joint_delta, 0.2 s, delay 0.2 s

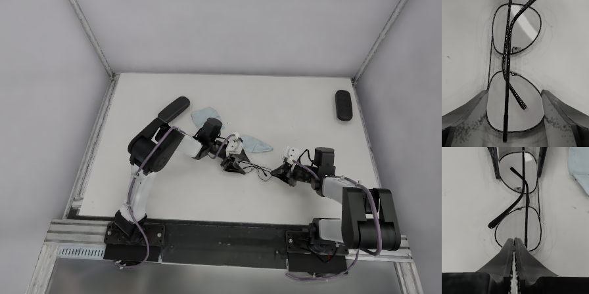R joints 0 75 16 11 -62 -44, 231 -169 56, 33 88 -35, 94 -35 1, 3. L joints -35 127 62 29 69 35, 274 -69 18, -32 -92 -25, -95 33 0, 50. Camera -182 -12 960, 49 4 -87, 5 -100 -2

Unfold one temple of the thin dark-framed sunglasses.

R500530479536493497501 L498509508482507510457
